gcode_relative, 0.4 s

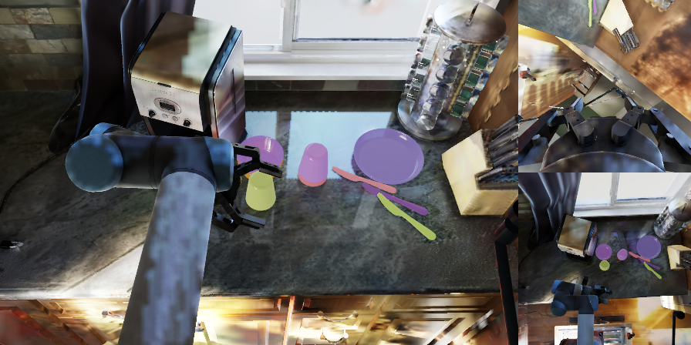R 327 -110 350, -22 -96 -19, 57 -28 77, 85. Camera -85 -101 997, 58 1 -81, 2 -100 0

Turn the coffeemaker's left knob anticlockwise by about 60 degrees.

G91 G1 X88.3 Y66.0 Z-10.4 A-9.7 B18.4 C24.1 S84.9
